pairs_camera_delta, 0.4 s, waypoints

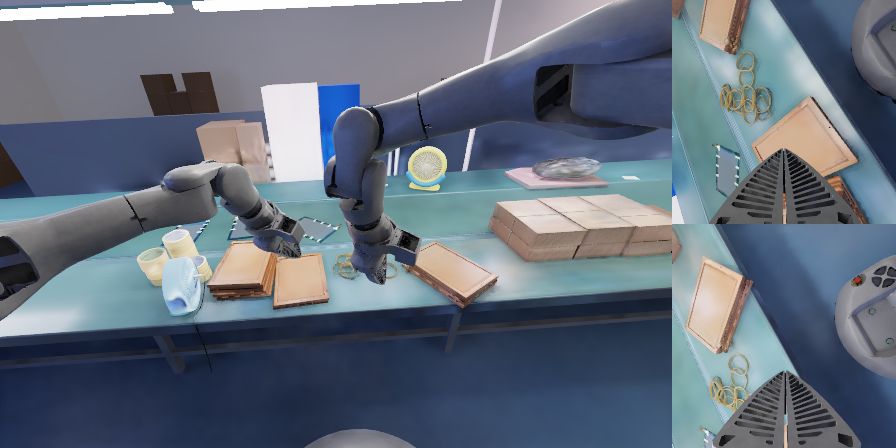R 110 138 669, 23 62 75, -43 76 -49, 0. L -114 87 780, 29 50 81, -39 84 -38, 0. Base. Camera 632, -4 -87 -50

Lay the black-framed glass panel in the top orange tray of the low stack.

R: position x=-1 y=+0 z=+1 rotation rx=+0.1 ry=+0.0 rz=+0.2 | L: position x=+0 y=+0 z=+0 rotation rx=-0.2 ry=+0.0 rz=+0.2 | base forward=+18 left=+10 turn_left=-0.2
